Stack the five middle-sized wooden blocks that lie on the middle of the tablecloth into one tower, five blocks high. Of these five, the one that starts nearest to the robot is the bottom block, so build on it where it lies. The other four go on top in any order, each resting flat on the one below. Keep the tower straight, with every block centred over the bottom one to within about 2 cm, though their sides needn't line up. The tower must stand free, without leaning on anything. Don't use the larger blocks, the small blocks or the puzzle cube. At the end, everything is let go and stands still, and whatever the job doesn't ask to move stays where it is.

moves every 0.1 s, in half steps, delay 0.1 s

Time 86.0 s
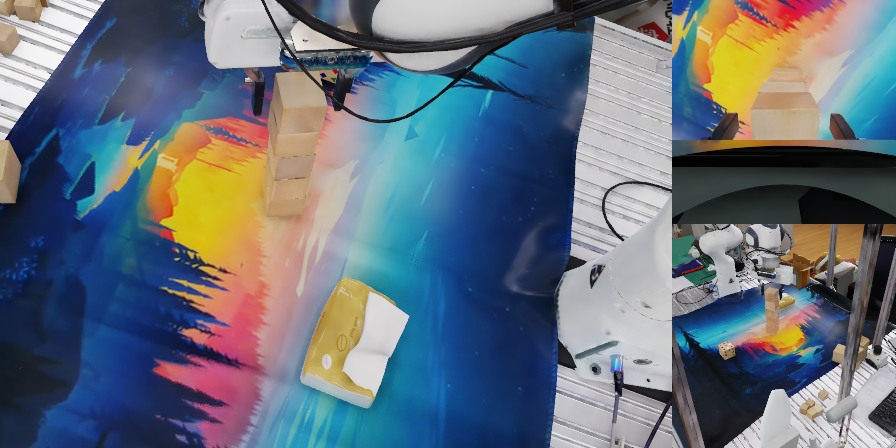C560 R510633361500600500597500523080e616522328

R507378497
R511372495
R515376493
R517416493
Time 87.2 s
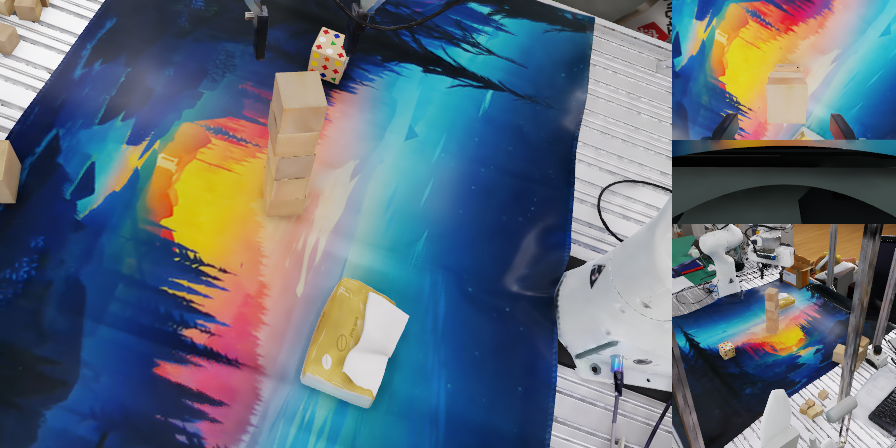C560 R511613361500600500597499523080e622521327

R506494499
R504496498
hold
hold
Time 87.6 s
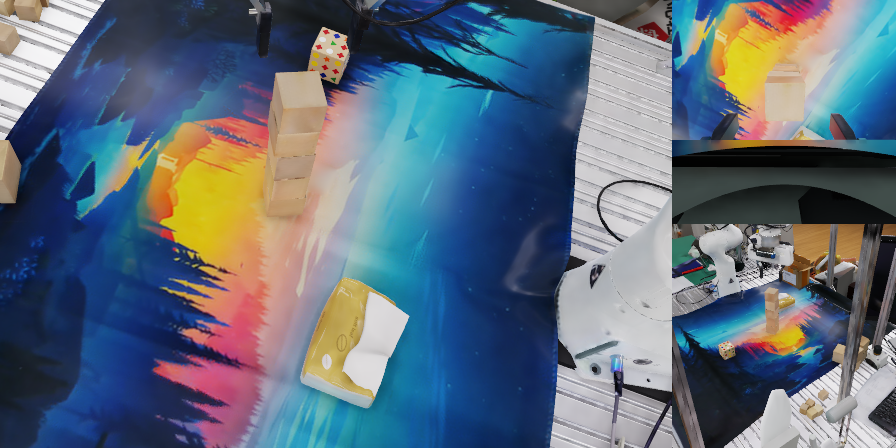C560 R511611361500600500597500523080e623521326

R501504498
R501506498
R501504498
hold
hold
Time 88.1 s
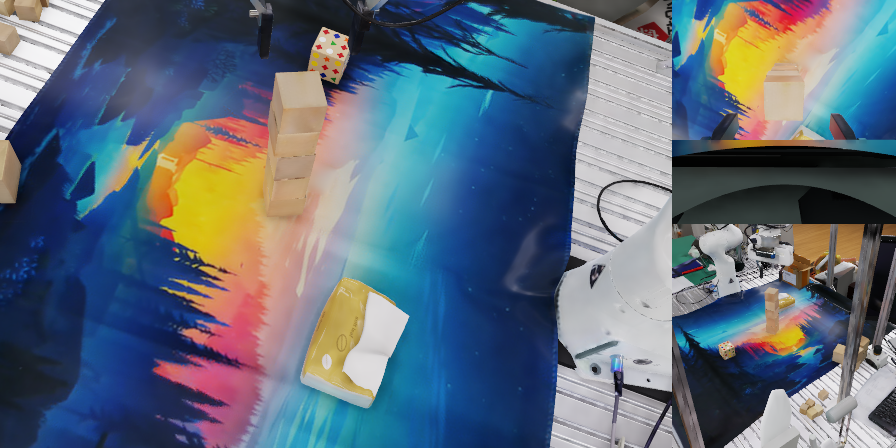C560 R511612361500600500597500523080e623521326

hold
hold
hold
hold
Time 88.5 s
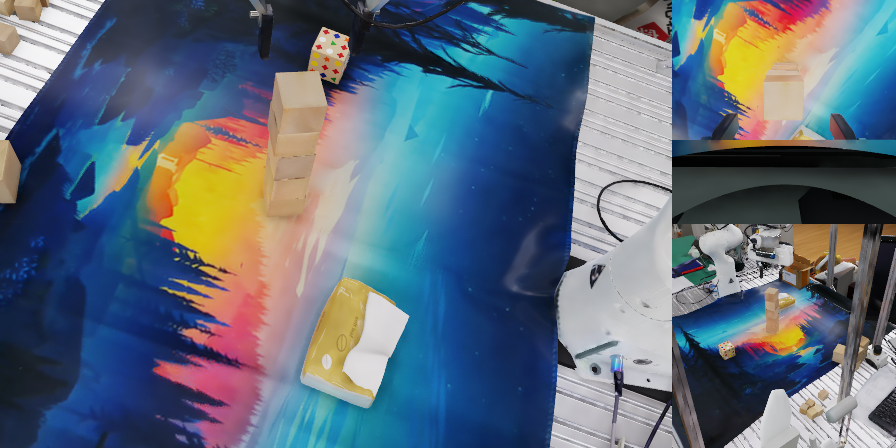C560 R511612361501600500597499523080e623521326

hold
hold
hold
hold
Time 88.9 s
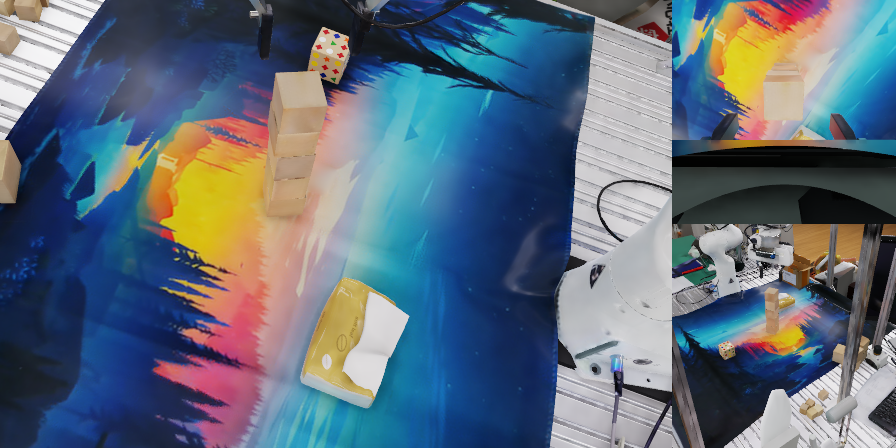C560 R511612361500600500597500523080e623521326

hold
hold
hold
hold
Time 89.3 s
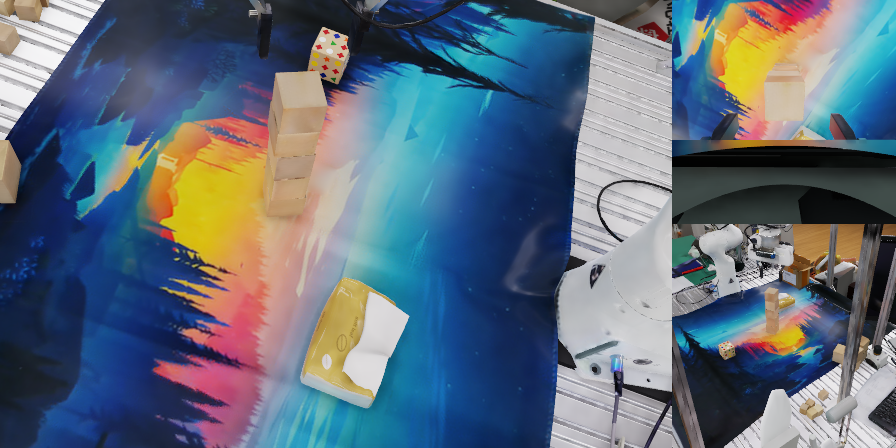C560 R511612361500600500597500523080e623521326

done
